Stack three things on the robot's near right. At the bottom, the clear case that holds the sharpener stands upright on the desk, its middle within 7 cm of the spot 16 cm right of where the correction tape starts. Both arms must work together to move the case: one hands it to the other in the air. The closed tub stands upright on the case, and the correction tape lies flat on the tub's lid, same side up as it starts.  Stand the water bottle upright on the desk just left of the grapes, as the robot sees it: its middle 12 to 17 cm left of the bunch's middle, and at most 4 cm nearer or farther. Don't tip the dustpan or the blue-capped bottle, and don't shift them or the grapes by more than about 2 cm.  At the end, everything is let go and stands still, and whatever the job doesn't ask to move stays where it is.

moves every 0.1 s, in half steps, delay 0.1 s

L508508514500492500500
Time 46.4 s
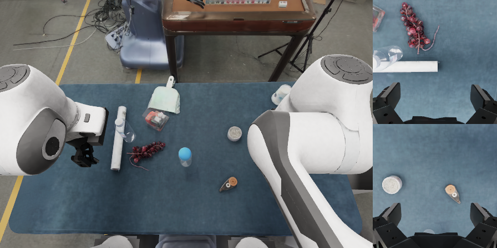C565 R553644296501600499496499400085e549561177 L426646297500600500499500400085e424561181

L515518528502484499500
L525530546503478501500
L527532554504474500500
L528530555504472500500
L528530555504472498500
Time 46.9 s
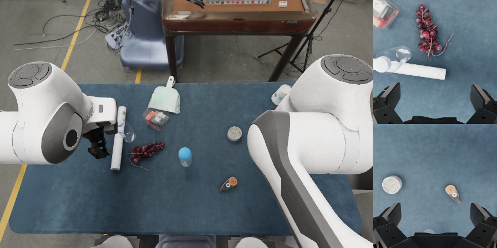C565 R553644296501600499496499400085e549561177 L431652306501600502517502401085e426557189

L528532555503472501500
L530532554503472501500
L529532553503472501500
L527532554504472500500
L528534555504474500500
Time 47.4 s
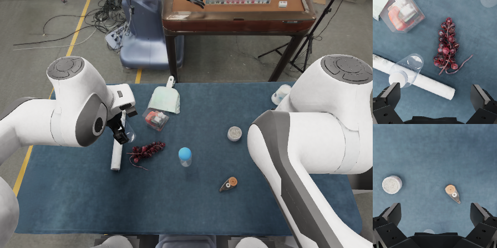C565 R553644296501600499496499400085e549561177 L438660320500600506542505409085e428554206

L528534555504474500500
L527534554503472501500
L524534553503472501500
L526536552503474501500
L527536554504474500500
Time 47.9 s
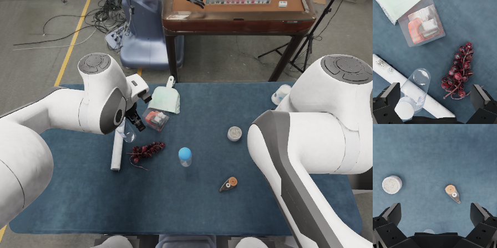C565 R553644296501600499496499400085e549561177 L446669333499600509563508423085e429553223

L526538552504474500500
L526540552503476501500
L524542551503476501500
L523540549503476501500
L515524531503486501500
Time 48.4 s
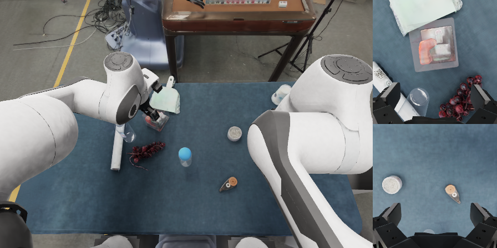C565 R553644296501600499496499400085e549561177 L453680346496599511580510441085e429557241

L514520525503488501500
L511518524502486499500
L513526527500488500500
L513524523500490500500
L506516515503494501500
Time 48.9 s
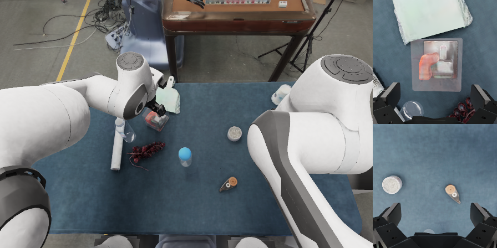C565 R553644296501600499496499400085e549561177 L456686352496599512586510450085e429560249

L504514507
L503518505500498500500
L504516507
L505514509501496502500
L503514510
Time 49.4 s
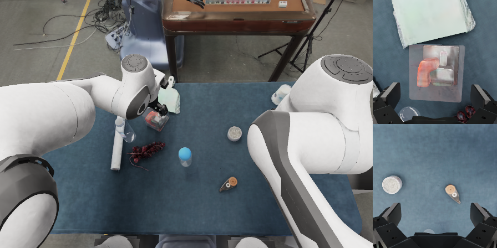C565 R553644296501600499496499400085e549561177 L457688353495599512587510452085e429562253

L501512506
L500506504
hold
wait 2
L499508503
L499516503
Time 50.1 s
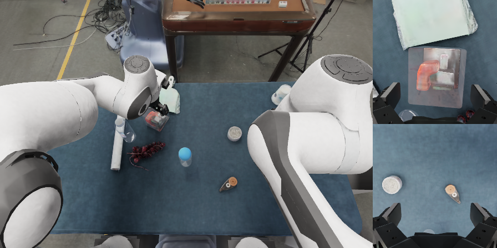C565 R553644296501600499496499400085e549561177 L457690354494599513588511453085e430563255

L500524504
L500524504
L500514504
L502512504
L502514504
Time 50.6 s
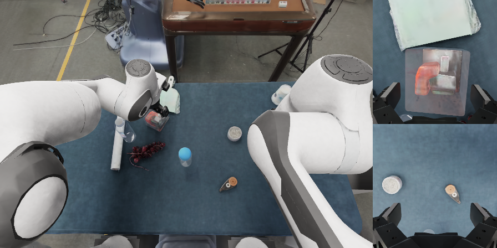C565 R553644296501600499496499400085e549561177 L457695355494599513588511453085e430565258

L501518502
L499516503
L497510504
L496508505
L497512504499502498500
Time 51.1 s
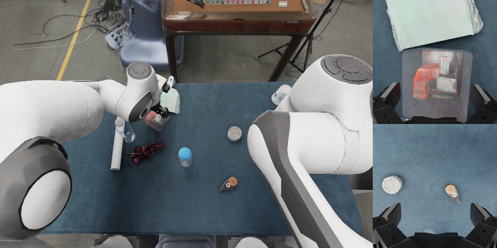C565 R553644296501600499496499400085e549561177 L456698355494599513588511453085e430566260

L499516503498502496500
L504518503496502493500
L504516503496502489500
L504510503498500492500
L501510502496500493500
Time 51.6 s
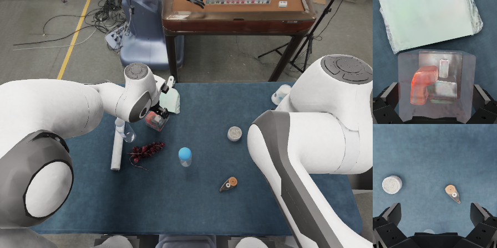C565 R553644296501600499496499400085e549561177 L456701356499599511587506452085e428568262

L504512500496502493500
L503510501496502493500
L498510501
L504506500498500496500
L504506500498500496460
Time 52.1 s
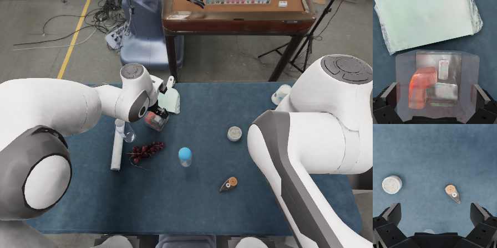C565 R553644296501600499496499400085e549561177 L456703356503600508587502451085e427569264

L501506502498500496460
L500504500499500498460
L502502499499500498460
L502502499500500500460
L502502499500500500460
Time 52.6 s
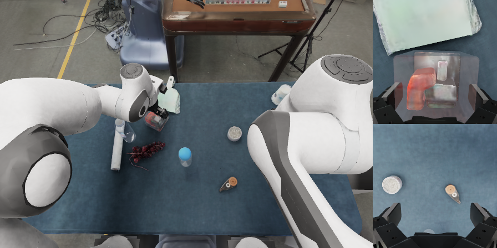C565 R553644296501600499496499400085e549561178 L457704356504600508588500452080e427569264

L502502499
L500502500
R487504509499498507500 L502484499
R475508521500496516500 L502464499
R464512534499494523500 L508438493500506500490
R462514539500494525500 L511424487500512500490
R468510529500496521500 L509440484499508498490
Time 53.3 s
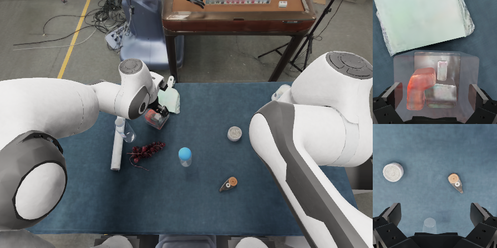C565 R548646300489599499499499400085e551559182 L458696355504600508586501449080e427566260

R465510531501494522500 L520454475499514498490
R458510535501492527500 L528458468500524500490
R450514546500492532500 L543456458500528500490
R452518545499492530500 L541456454500530500490
R452514545500492530500 L539464455500530500490
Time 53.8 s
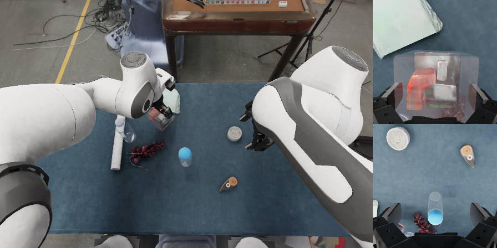C565 R537649308467594498506499400085e555555195 L466685348505600507575500434080e429560250

R451512543500494530500 L540466457500530500490
R451514543499494530500 L542464456500530500490
R452516545500492532500 L542464456499530498490
R452514545501492531500 L539464455500530500490
R452512545501492531500 L540464457500530500490
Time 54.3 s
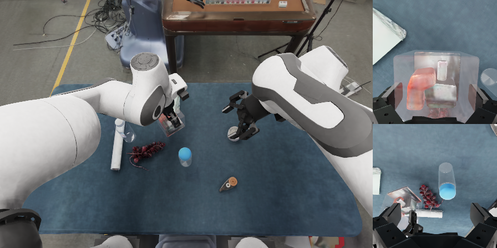C565 R525653319443582494512502401085e556553212 L477677337507600505553500415080e432557239

R451512540500492530500 L542464456500530500490
R455514539499492528500 L540466460499528498490
R472510527500496516500 L520478475500516500490
R476510518501498513500 L514482481500512500490
R473508513501498513500 L514486483500512500490
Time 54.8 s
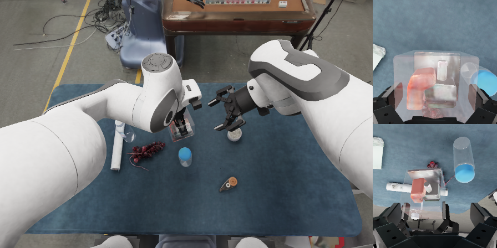C565 R514656327427568491517505402085e552554229 L487670328508600503533500406080e435555231

R471514514501496513500 L519482480500512500490
R478516514499496507500 L515484485500510500490
R482508510 L502490492
R487506501 L497496499
R488510500501500502500 L496496500
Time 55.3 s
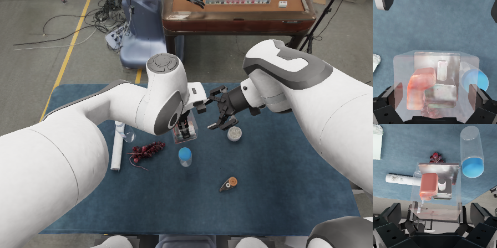C565 R509658329423563489519506402085e550555234 L490668325508600502526500403080e435554228

R487512501 L497496499
R488512502 L499496498
R488510502499500503500 L500496500
R492508502 L498496501
R496506502
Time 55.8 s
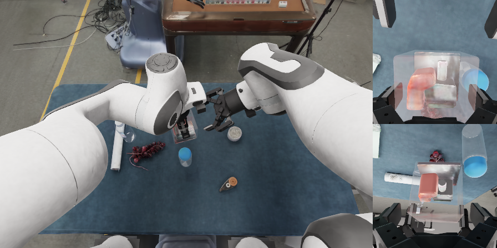C565 R506661329422561489519506402085e550556235 L490668325508600502526500403080e435554228

hold
hold
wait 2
R493504499
R487510498
R485512497502502499500
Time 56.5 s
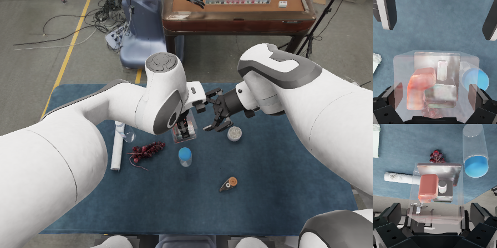C565 R505661329422561489519506402085e549556236 L489667325508600502526500403080e435554228

R486514499
R486512496
R489508497
R490508499
R492508502
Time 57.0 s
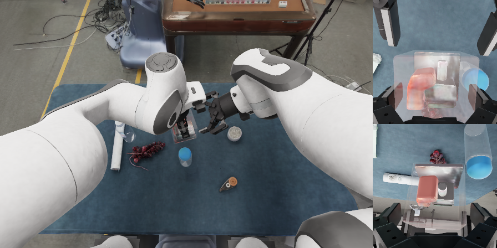C565 R501664328422561490518507402085e548556237 L489667325508600502526500403080e435554228

R490508503
R490510503499498498500
R489508501
R487512498495496498500
R487512493495494498500
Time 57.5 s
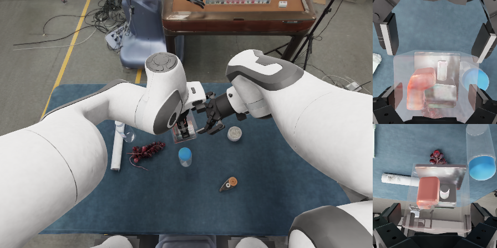C565 R499666328422562488519506402085e547557238 L489667325508600502526500403080e435554228

R491510496495494498500
R492508498496494497500
R492508498496494497500
R489508497496494497500
R489510497496496497500
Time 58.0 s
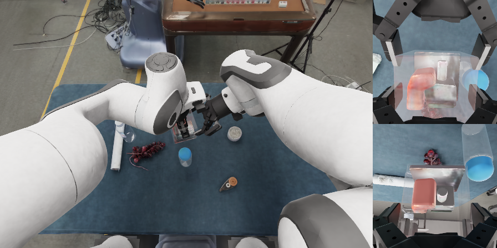C565 R496668327423562482524502403085e546558242 L489667325508600502526500403080e435554228

R493508495496496500500
R496506497497498499460
R497504499499498498460
R500500500501500497460
R500500500500500500460
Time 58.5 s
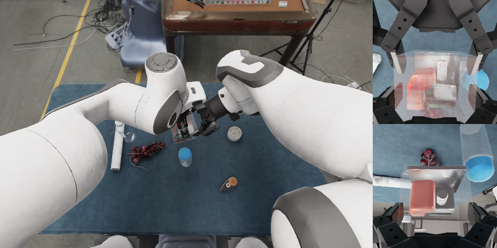C565 R495670327424562479526500403079e545559244 L489667325508600502526500403080e435554228

R500500500500500500460
R499500498500500500460
L499502498500500500514
L499502498500500500505
L499502498500500500505
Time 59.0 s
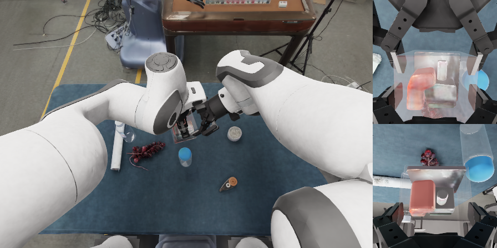C565 R495670326424562479526500403079e545559244 L489667325508600502526500403082e435554228

hold
L481504494
L466506492
R521500505 L452506488
R541500507 L451504486
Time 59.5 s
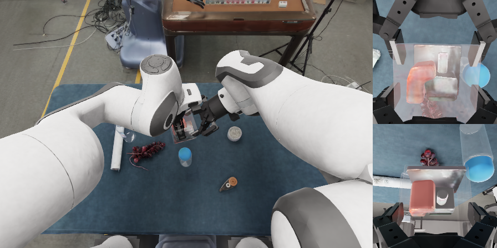C565 R495670326424562480526500403079e545559243 L485668324508600502526500403085e435554226

R561500494 L449502482
R564500479 L443502483
R563502465 L436504483502506499500
R561500462 L432506480502510499500
R562506463 L438512479501524502500
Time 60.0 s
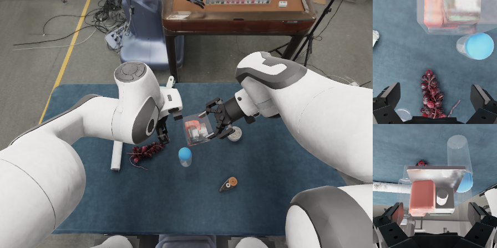C565 R511670322424562480525500403079e549558241 L469669320509600502523500403085e433553218

R560512464 L445518480501536502500
R559518463 L455522484501538502500
R559520463 L456522486503538501500
R559520465 L459518484503538501500
R559522465 L461518483501538502500
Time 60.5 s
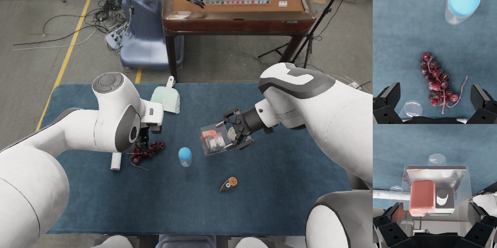C565 R525674314424562480525500403079e553557238 L458674316508600501492501400085e432553215

R557524466 L457520485501538502500
R559526465 L458520486501540502500
R560528467 L458520486503540501500
R558526468 L457520485502538504500
R558526468 L457520485502538504500
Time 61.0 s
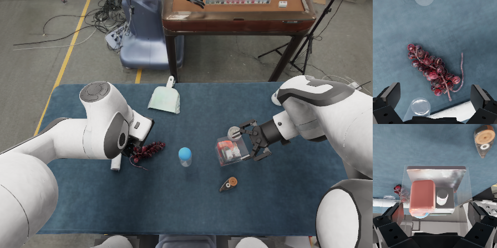C565 R541681305424562480525500403079e556557239 L447679312506600499454502411085e430553214

R557526466 L459520484501538502500
R559526465 L460520485503538501500
R559526465 L457520485503540501500
R560524467 L459520484501540502500
R558526468 L457518485501538502500
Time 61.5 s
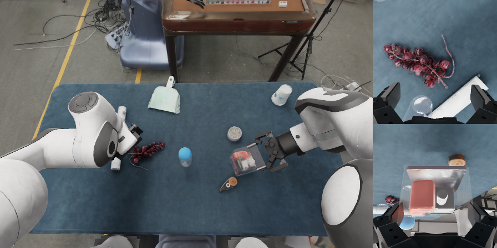C565 R555687297424562480525500403079e559559242 L437684308504600499428502430085e428553214

R558524468 L458520486501538502500
R558526468 L458522486503538501500
R560524467 L457522485501538502500
R560526467 L458522486502540504500
R556526469 L458522486501540502500
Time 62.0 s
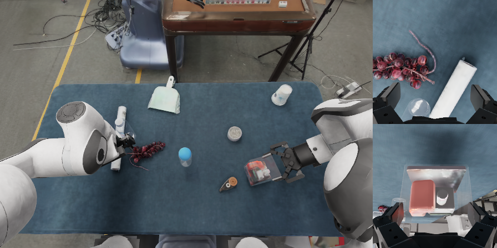C565 R570694289424562480525500403079e563562248 L427689305502600499408502460085e426553214

R553526471 L458522486503538501500
R539530479 L457526485501536502500
R526534486 L463528486501534502500
R511524494 L478520494501520502500
R504518500 L486520499501510502475
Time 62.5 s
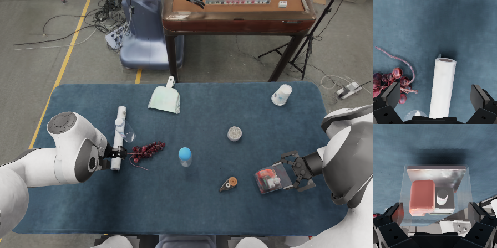C565 R580702283424562479526500403079e568567255 L417695301501600500400501491085e423553218

R503512501 L492522498501510502475
R503516501 L491528496500508500479
R503516501 L492522498500506500489
R501510502 L497514499
R501506502 L498512501
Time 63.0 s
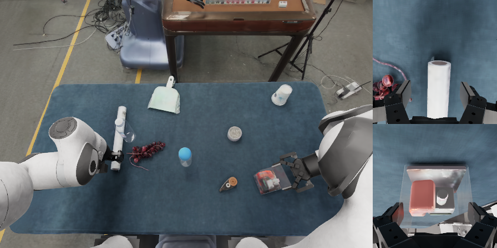C565 R580705283424562479526500403079e568569258 L416700301500600500400500497060e423553223

R500506500 L498516501
R500508500 L498518501
R500508500500500500514 L498514501
R501506502500500500506 L500512500
R501504502500500500506 L500506500
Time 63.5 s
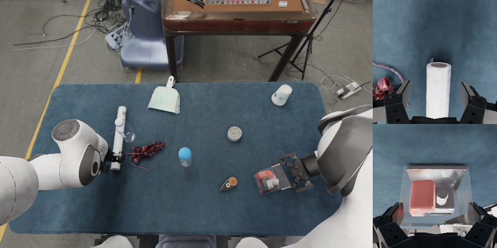C565 R580706283424562479526500403081e568569259 L415703301500600500400500497060e423553226

L500504500
hold
hold
hold
hold
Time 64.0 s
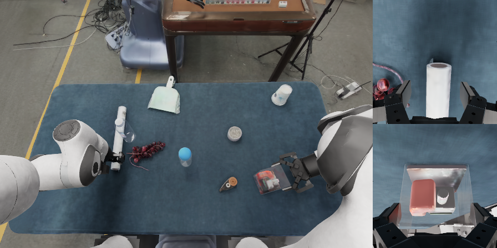C565 R580706283424562479526500403085e569569259 L415703301500600500400500497060e423554228

hold
hold
R514488504 L497516499
R527478508 L493532499
R542464509 L493544499
R545460507 L496542502
